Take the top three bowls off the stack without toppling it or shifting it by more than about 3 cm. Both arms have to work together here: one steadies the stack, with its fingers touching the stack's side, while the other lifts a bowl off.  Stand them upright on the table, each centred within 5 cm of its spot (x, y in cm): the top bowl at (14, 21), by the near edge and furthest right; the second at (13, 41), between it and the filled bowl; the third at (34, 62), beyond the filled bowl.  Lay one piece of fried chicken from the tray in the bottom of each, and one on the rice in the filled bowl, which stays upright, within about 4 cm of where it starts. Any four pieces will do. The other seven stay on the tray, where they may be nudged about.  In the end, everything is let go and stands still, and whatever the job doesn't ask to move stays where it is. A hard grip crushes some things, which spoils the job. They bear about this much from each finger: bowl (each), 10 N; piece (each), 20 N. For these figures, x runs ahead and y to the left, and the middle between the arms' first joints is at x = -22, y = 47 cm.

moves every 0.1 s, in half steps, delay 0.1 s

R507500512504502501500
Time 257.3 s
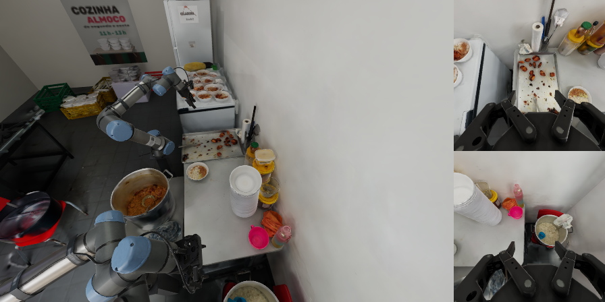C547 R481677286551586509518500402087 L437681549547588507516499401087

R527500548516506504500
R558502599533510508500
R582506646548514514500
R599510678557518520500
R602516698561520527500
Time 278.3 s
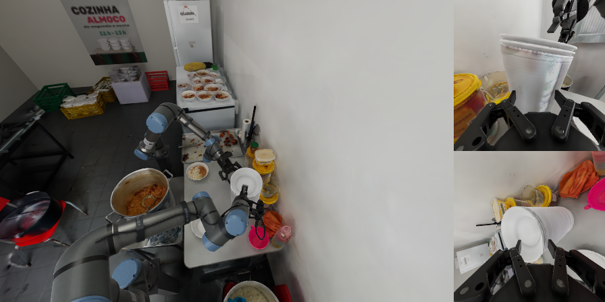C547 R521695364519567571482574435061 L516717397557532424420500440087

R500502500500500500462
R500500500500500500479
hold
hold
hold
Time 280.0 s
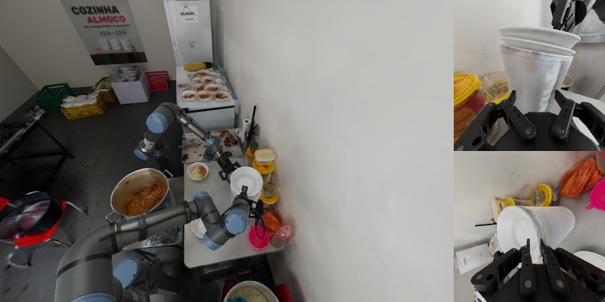C547 R522697366519567572482574435015 L516717397557532424420500440087

R501502502526502494500
R501500502537502491500
R501500502537502491500
R500494498522500495500
R501486496509500498500
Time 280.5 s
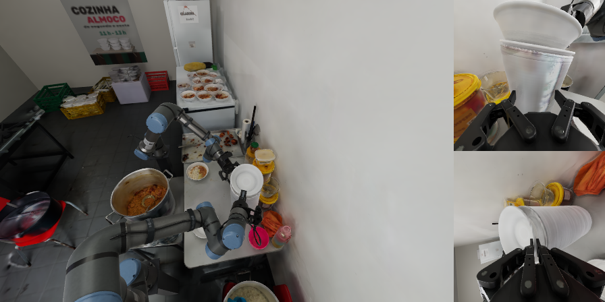C547 R522697366523547585486588455008 L516717397557532424420500440087

R501474496
R501466496
R499464496
R499464496
R501476496
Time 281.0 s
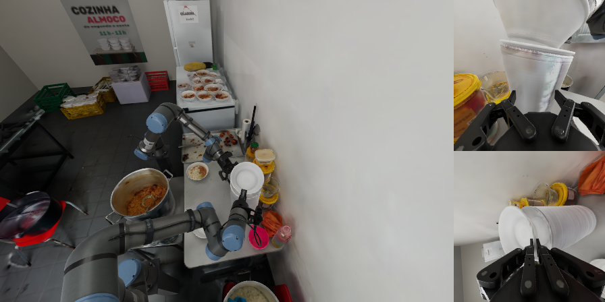C547 R522692366523547585486588455008 L516717397557532424420500440087

R501474496
R501472496
R499464496
R499464496
R499476496
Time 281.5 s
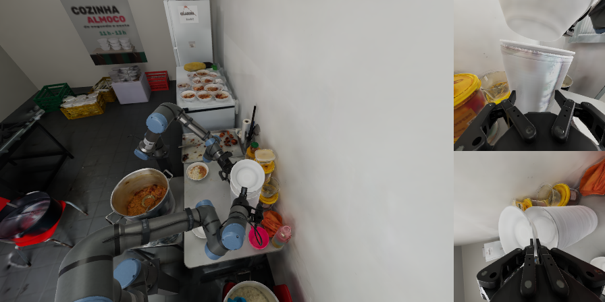C547 R522685365523547585486588455008 L516717397557532424420500440087

R500488498
hold
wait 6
R486496505
R451494517498498500500
R399494535496496501500
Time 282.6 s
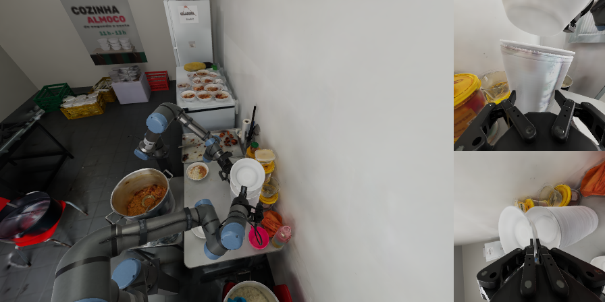C547 R520683365523547585487588455008 L516717397557532424420500440087

R349496544494496501500
R313502539494496499500
R294512524495496497500
R293526503497494497500
R306542484
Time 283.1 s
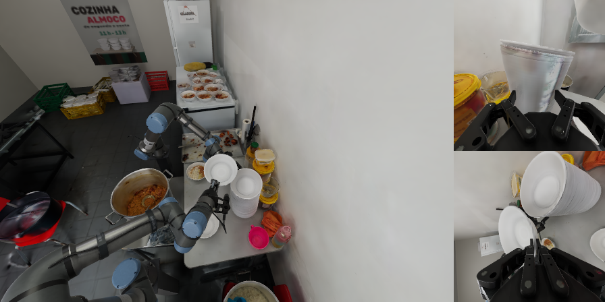C547 R483684372521551584490586451008 L516717397557532424420500440087

R327554468502496499500
R355560461
R388558460502498499500
R424550467502498499500
R456536479
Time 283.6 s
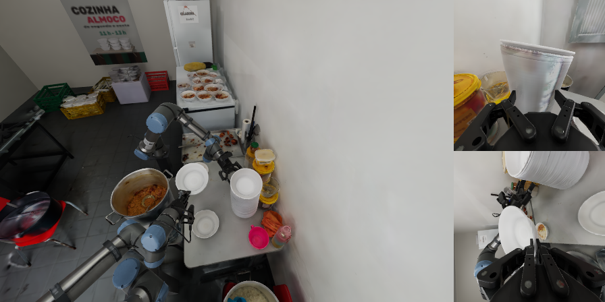C547 R448696365520549585492587451008 L516717397557532424420500440087

R482518491
R494506499
R498504500
R498504501
R498504501
R500504502
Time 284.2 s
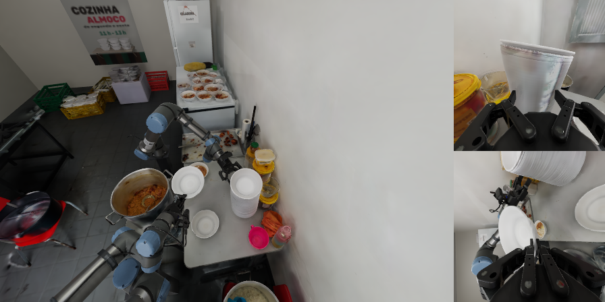C547 R444698363520548585493588452008 L516717397557532424420500440087

hold
hold
hold
hold
R503508505
R507530520497504505500
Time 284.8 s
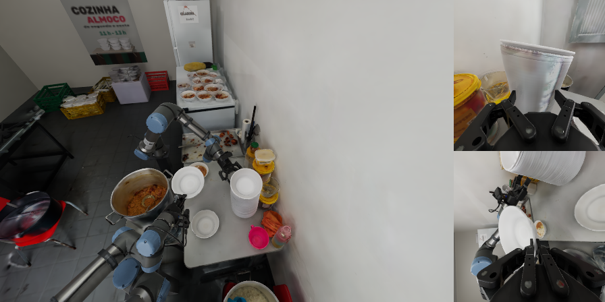C547 R444699363519549585493587452008 L516717397557532424420500440087

R516562543491508510500
R519594564486512513500
R519624575482516514500
R512646577478518515500
R505660573476520513500
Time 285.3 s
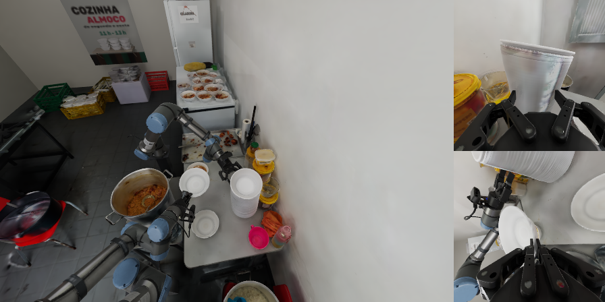C547 R448721377523560577479580444008 L516717397557532424420500440087

R497666565477522511500
R489668553478522507500
R485660537481522504500
R483644520482520498500
R482622508486518497500
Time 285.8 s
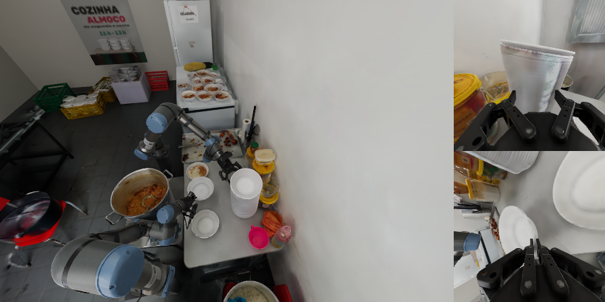C547 R447755388530572563466569437008 L516717397557532424420500440087

R485598503489514495500
R488572499493510496500
R492544498495506497500
R496518499
R498504500
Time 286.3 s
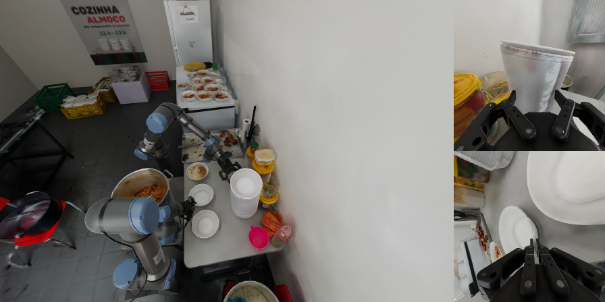C547 R444774388538575554462566435008 L516717397557532424420500440087

hold
hold
hold
R500500502500500500540
R500500502500500500540
R500500502500500500540
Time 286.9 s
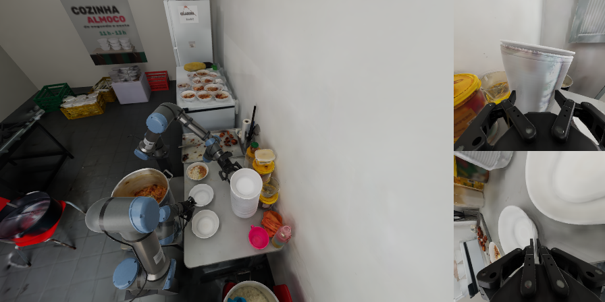C547 R444774388538575554462566435015 L516717397557532424420500440087

R500500500500500500540
R500498500500500500526
R500496500500500500513
hold
hold
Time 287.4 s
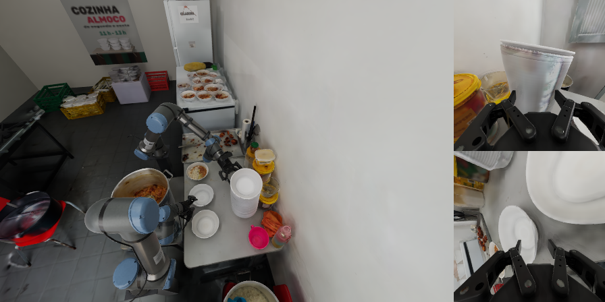C547 R444773388538575554462566435062 L516717397557532424420500440087

hold
hold
R500494500
R503478495500496502500
R505458489500492502500
R507436479499488504500
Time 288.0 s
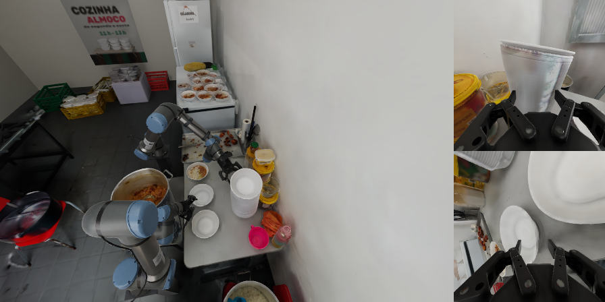C547 R444770387536576554463565434062 L516717397557532424420500440087

R506420468500484502500
R507406456501482502500
R503400445502480500500
R497400436502480500500
R492406430504480501500
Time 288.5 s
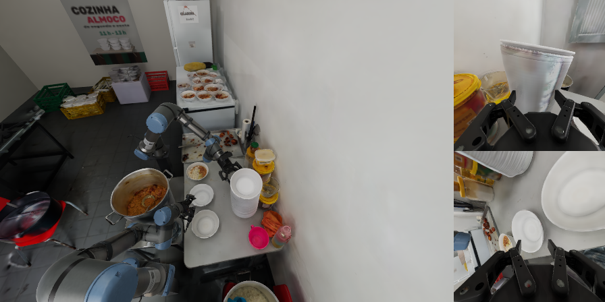C547 R445749377527576559472565429062 L516717397557532424420500440087

R488418429504482499500
R487432435504484499500
R488448448505486497500
R492468465502492499500
R497486485
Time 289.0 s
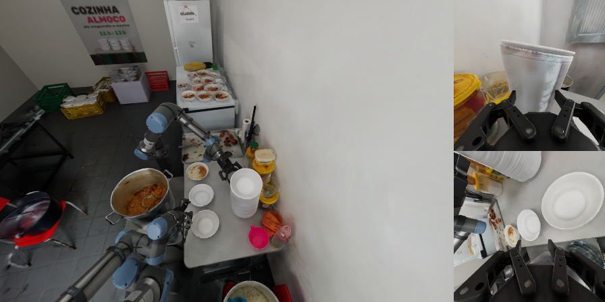C547 R442735363520574565481568429062 L516717397557532424420500440087

R499498496
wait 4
R505494503
R524474512
R552446523499502504500
R585420531
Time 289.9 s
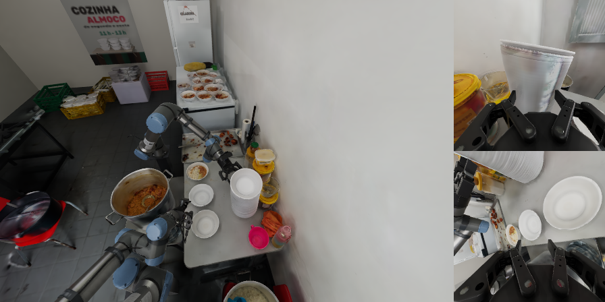C547 R446730365520574564481567429062 L516717397557532424420500440087

R617404535501504504500
R649394530503504503500
R677394516505506505500
R697398494505506503500
R704406474508506502500
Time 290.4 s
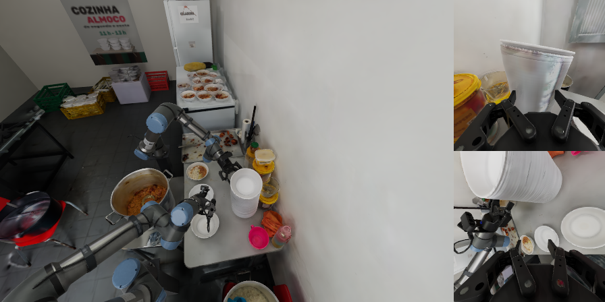C547 R476708370520573565476568431062 L516717397557532424420500440087

R697418453511506498500
R675434442511506498500
R635454442509504498500
R584474459
R538490480
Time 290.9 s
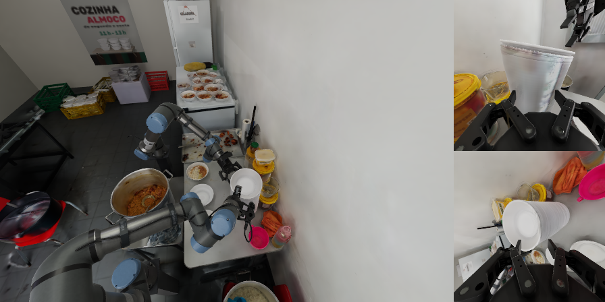C547 R515692360523568570474573437062 L516717397557532424420500440087

R510498494
hold
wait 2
R505512512
R512536536
R513544546
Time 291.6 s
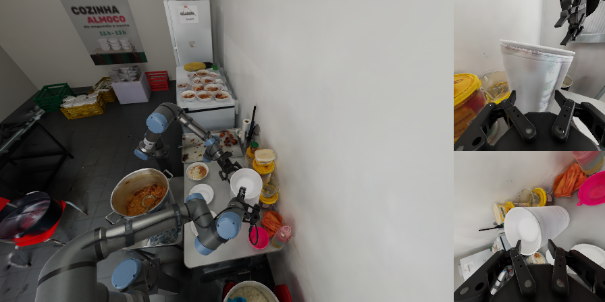C547 R519692360523568570474573437062 L516717397557532424420500440087

R507532531
R502510509
hold
hold
hold
R500502500500500498461
